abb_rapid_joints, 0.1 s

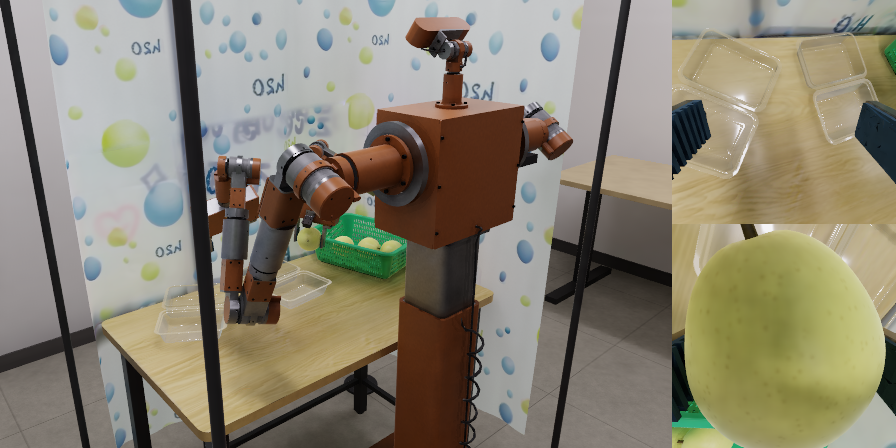R joints -54 123 -118 72 -8 -111 96, 529 -21 155, 11 7 -99, 84 53 13, 75. L joints -113 -86 113 -138 -17 121 -30, 474 284 251, 51 -28 -81, -19 -96 21, 88. Camera -779 960 802, 72 -60 -34, -64 -77 0
T_ROB_R: MoveAbsJ [-54.3,123.5,-117.9,72.1,-8.4,-111.5,95.9], vmax, fine, tool0;
T_ROB_R: g_MoveTo 74.6;
T_ROB_L: MoveAbsJ [-113.4,-86.5,112.7,-137.9,-17.5,120.9,-29.9], vmax, fine, tool0;
T_ROB_L: g_MoveTo 88.0;

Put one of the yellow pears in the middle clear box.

T_ROB_R: MoveAbsJ [-53.8,122.2,-121.6,71.7,-4.0,-111.1,98.2], vmax, fine, tool0;
T_ROB_R: g_MoveTo 68.4;
